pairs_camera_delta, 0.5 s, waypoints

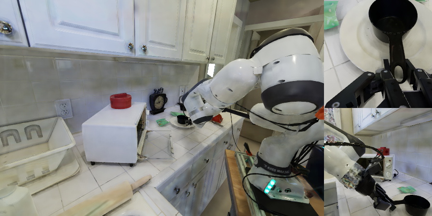R 196 115 945, -26 40 88, 95 -7 32, 27. Camera 447, 5 -95 -32

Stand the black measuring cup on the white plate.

position x=+1 y=+2 z=+0 rotation rx=-0.1 ry=-0.8 rz=+0.4 grip=-26
